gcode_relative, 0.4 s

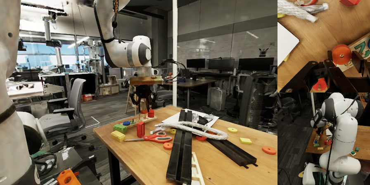R 504 201 88, 1 -1 -100, -78 63 -2, 36. Camera 76 -304 319, 60 77 -21, 78 -62 -3

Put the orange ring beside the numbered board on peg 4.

G91 G1 X15.6 Y13.4 Z3.2 A0.2 B-0.3 C-15.9 S0.4
